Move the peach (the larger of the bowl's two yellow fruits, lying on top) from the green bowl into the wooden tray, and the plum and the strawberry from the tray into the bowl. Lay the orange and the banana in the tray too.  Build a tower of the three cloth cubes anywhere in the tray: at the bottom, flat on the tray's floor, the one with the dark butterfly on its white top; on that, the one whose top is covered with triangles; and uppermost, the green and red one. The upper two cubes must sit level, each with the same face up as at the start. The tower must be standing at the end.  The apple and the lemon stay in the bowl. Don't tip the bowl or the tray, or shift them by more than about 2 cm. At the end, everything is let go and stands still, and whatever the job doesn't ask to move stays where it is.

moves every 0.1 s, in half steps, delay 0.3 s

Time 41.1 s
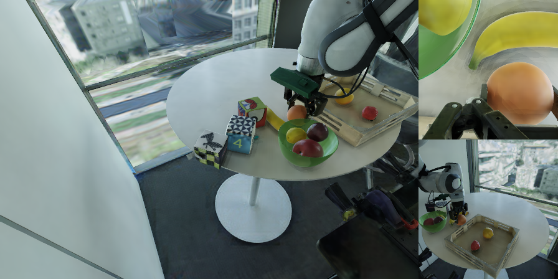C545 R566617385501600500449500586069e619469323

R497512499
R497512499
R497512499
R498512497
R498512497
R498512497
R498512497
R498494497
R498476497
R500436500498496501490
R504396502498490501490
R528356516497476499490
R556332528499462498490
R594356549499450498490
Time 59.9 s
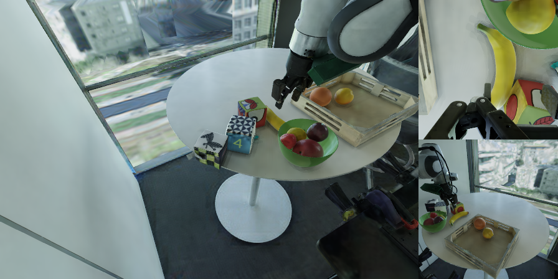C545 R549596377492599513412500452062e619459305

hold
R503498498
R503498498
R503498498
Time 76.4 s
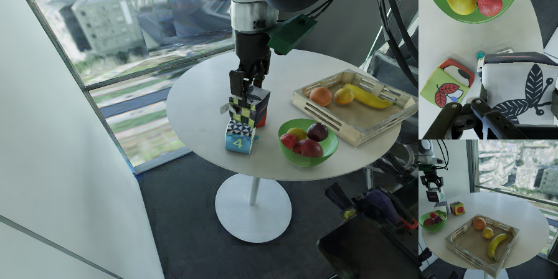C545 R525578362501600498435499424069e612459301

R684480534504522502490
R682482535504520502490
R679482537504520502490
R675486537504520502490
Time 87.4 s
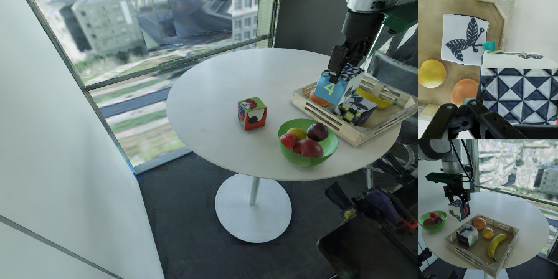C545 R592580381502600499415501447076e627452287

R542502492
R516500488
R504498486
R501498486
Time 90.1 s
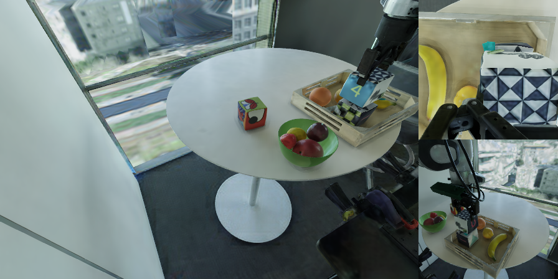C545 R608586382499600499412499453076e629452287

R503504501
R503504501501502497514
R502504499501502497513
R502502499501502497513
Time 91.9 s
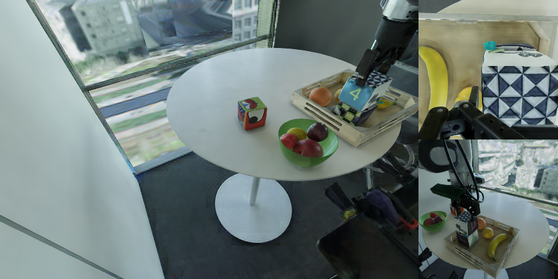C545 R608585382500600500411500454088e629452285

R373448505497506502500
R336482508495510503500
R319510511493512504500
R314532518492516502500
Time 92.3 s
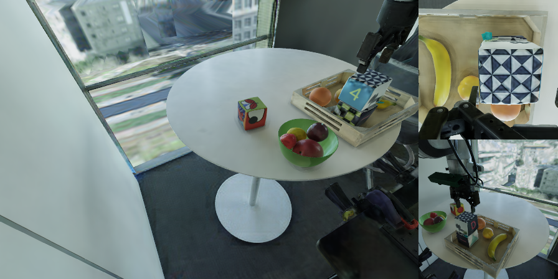C545 R601574384502600502411502455088e628452282

R316544526492516502500
R318550534492518502500
R316552538492518502500
R315554541494518501500
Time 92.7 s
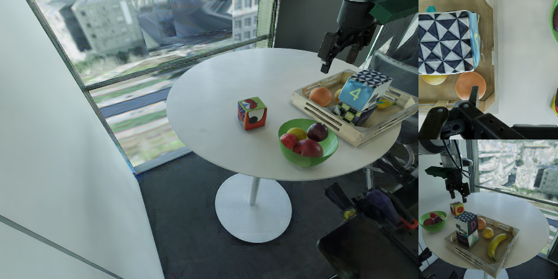C545 R574576383501600502408502461088e624453289

R314554542494516501500
R328558538494514501500
R344562534493512500500
R387560529494510497500
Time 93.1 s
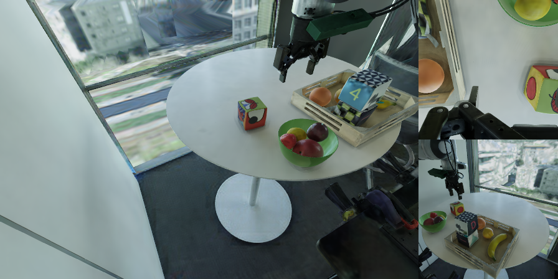C545 R548582386500600502405500469088e617460305

R425556526495508496500
R462538522495504496500
R486518520497502495500
R496504516
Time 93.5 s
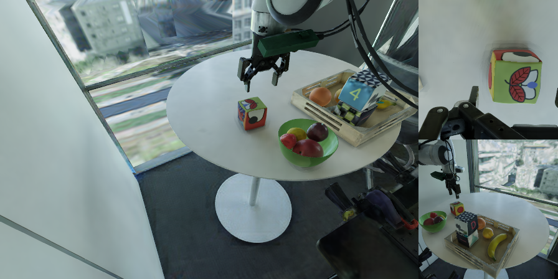C545 R528591388498600501404498473088e609468316

R500496512
R501496506497500495500
R502498503497500495500
hold
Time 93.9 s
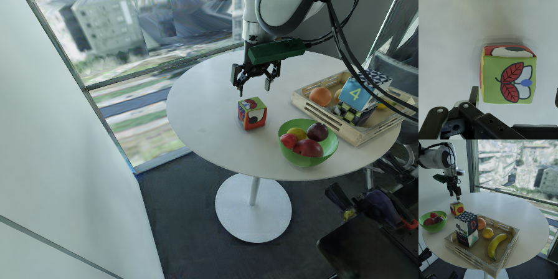C545 R526594390498600500403498474088e606472320

hold
hold
hold
hold
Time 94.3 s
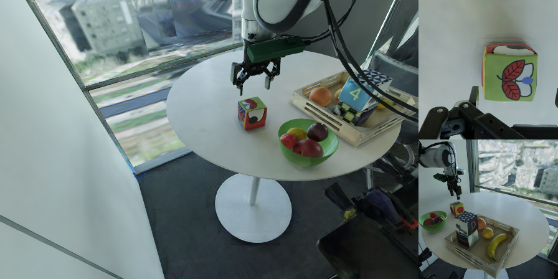C545 R526593391500600500403500474088e605472320

hold
hold
hold
R500518500
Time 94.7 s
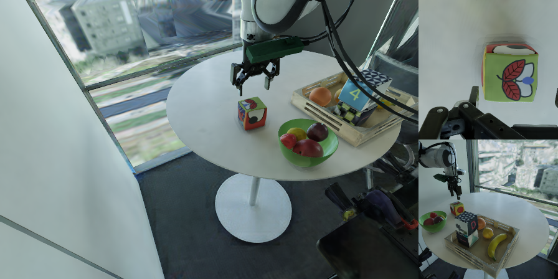C545 R526594391500600499403500474088e605473321

R499536503
R499564503
R498584504
R493584504
R494574506
R496554505
R497536506505500501500
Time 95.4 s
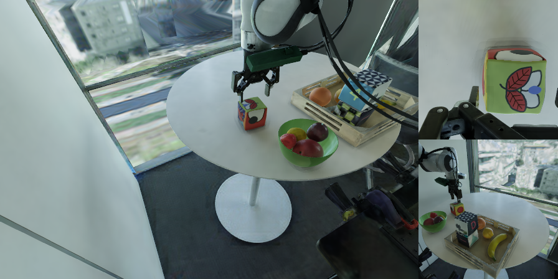C545 R527603390501600497403500475088e603476323

R497518506507502500500
R495506507507502500500
R495502507507500500500
R495500507505500501500
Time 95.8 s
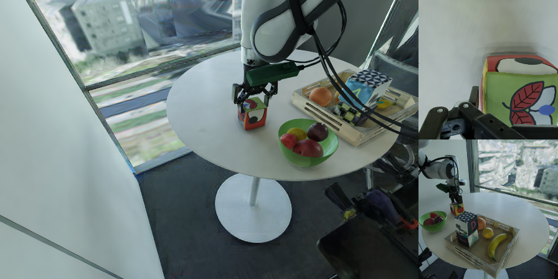C545 R527611390501600496403500475088e601479326

R498500508505500501460
R498500508505500501460
R500500507505500501460
R499502503503500501460
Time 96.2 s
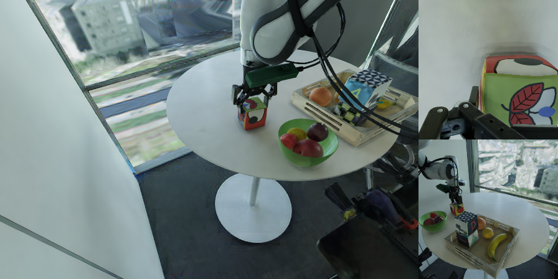C545 R527611390501600497403500475085e601480326

R502502499501500502460
R502504496500500500460
R502502496500500500460
R504502495
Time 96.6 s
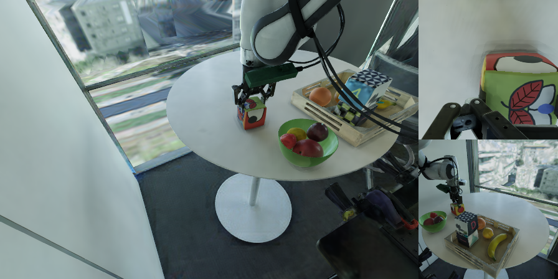C545 R526611391500600499403500475071e601480326

R504502495
R504502495
R502500496
hold
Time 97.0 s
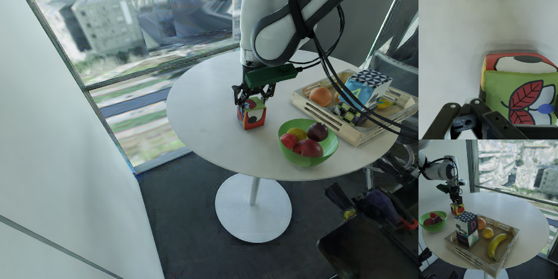C545 R526611391500600499403500475071e601480326

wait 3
R502480499
R502460499
R506416499
R511376496499498498490
R533338490497494499490
R554318485496492500490
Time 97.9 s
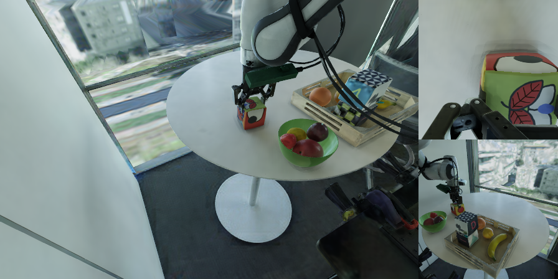C545 R526609392500600500403500475071e602478324

R592324479496488500490
R623340472496484500490
R653374464496482500490
R668400458496482500490
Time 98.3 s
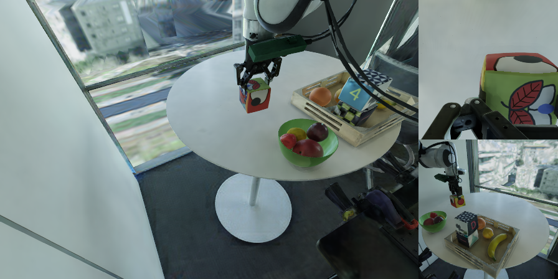C545 R531587393501600501403501474071e608469316

R677420454497480502490
R679430453497480502490
R679434453497480502490
R677432454497480502490
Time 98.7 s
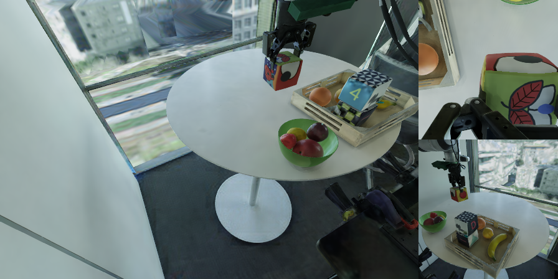C545 R553570391501600501405501468071e618458301

R673436455498480504490
R671438456499480505490
R657460459499482505490
R640480462500484504490
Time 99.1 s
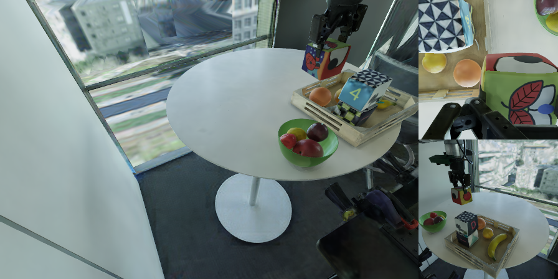C545 R582563387502600499408502462071e626452286

R593508469500486504490
R551526477499488505490
R515522489500490504490
R497510499500492504490
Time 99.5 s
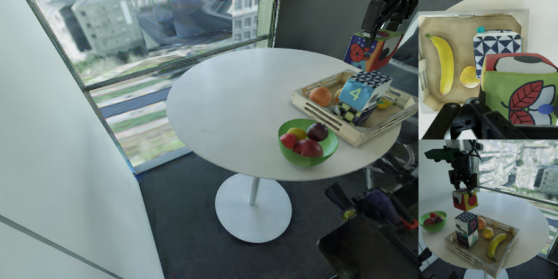C545 R606559383502600499410502457071e630451275

R490498506503492505490
R490490511503492505490
R490490511503492505490
R489490509503494505490
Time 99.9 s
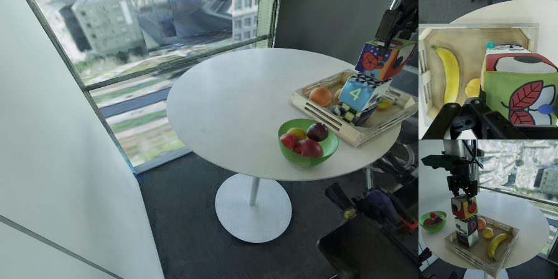C545 R609563380502600498410501456071e631451272

R491490508502496503490
R494490506
R496492505
R498494504
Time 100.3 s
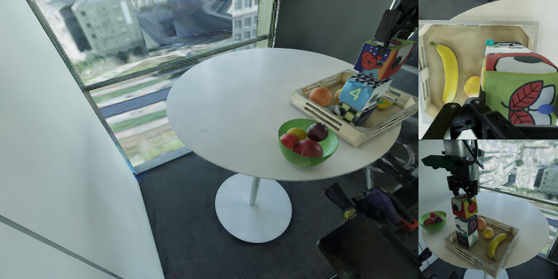C545 R608563381501600499411500454071e631451272

R498496504
hold
hold
hold
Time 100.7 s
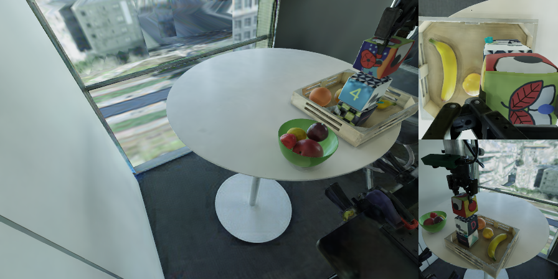C545 R608562381500600500411500454071e631451272

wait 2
R501512502
R499522503
R499528503
R501532502
R501532502
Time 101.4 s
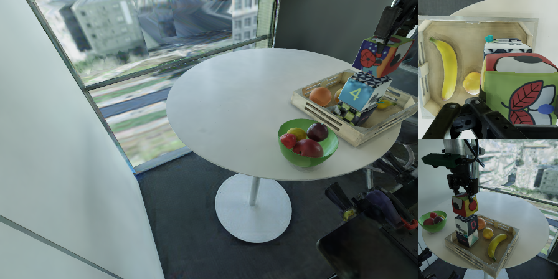C545 R608562381500600500411500454071e631451272

R501530502
R502524499
R502518499
R502514499
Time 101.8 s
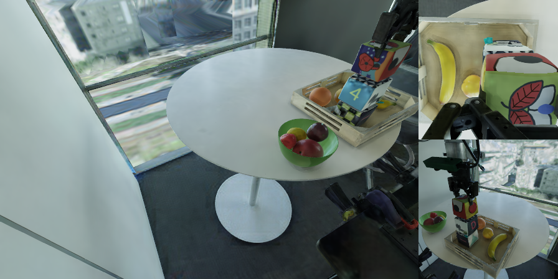C545 R608565382500600498411499454071e631451274

R502512499
R502512499503502501517
R502510499503502501517
R501510497502500499517
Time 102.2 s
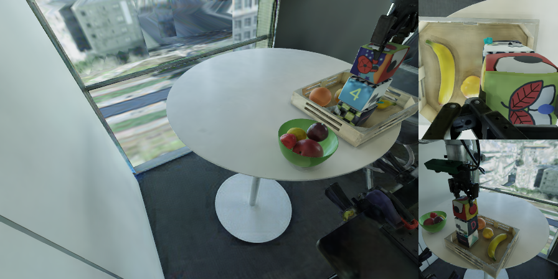C545 R608566382500600498411499454071e630451275

R501506497502500499511
hold
hold
hold
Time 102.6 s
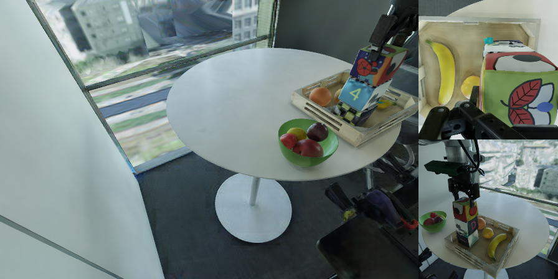C545 R608568381500600499411500454088e630451275

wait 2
R500484500
R500470500
R500450500
R502432499
R506404487
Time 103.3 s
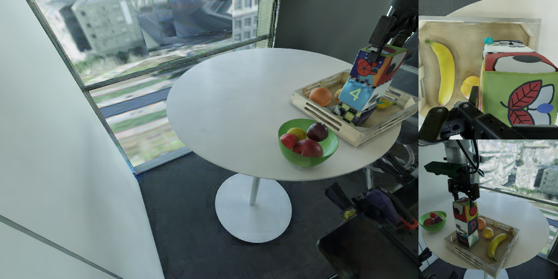C545 R608567382500600500411500454088e631451274

R511384475
R517392465
R520410458
R517444465
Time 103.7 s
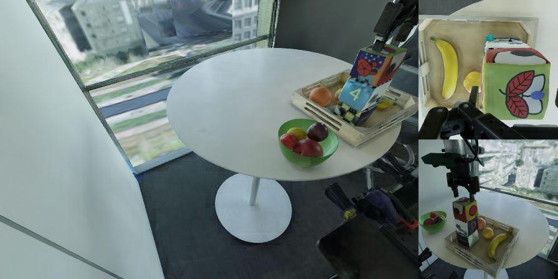C545 R608558381501600501411501454088e631451269

R511470475
R505488485
R503498489495498503500
R503500489495498503500
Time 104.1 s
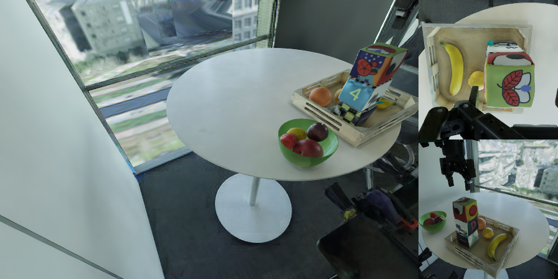C545 R610547377501600502411502455088e632452261

R502498492495498503500
R497498495
R495496499
R494496501
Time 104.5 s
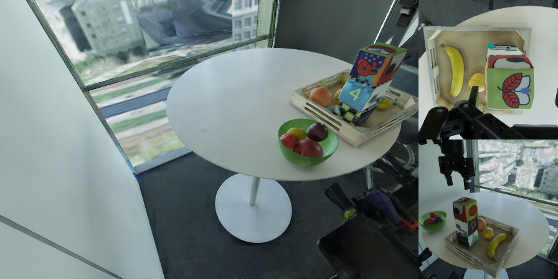C545 R611547376501600500411501455088e632452260

R497496502
R497496502
R499496503
R499496503
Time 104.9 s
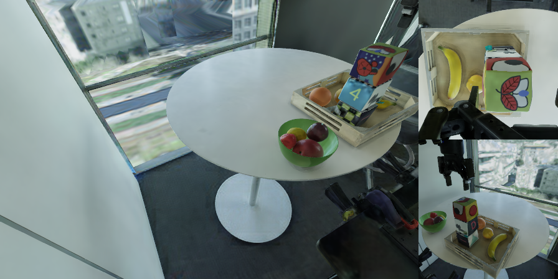C545 R611547376500600499411500454088e632452260

hold
hold
hold
hold
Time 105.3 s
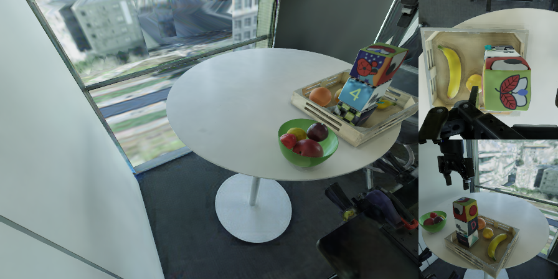C545 R611546376500600499411500454088e632452260

hold
hold
hold
hold
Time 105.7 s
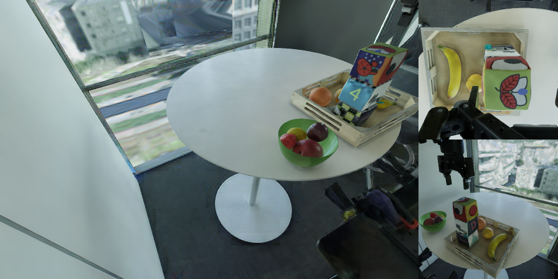C545 R611546376500600499411500454088e632452260

hold
hold
hold
hold
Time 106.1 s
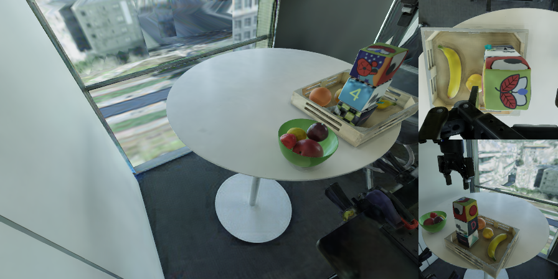C545 R611546376500600499411500454088e632452260

hold
hold
hold
hold
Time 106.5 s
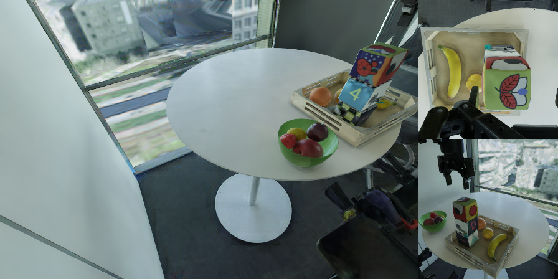C545 R611546376500600499411500454088e632452260

done
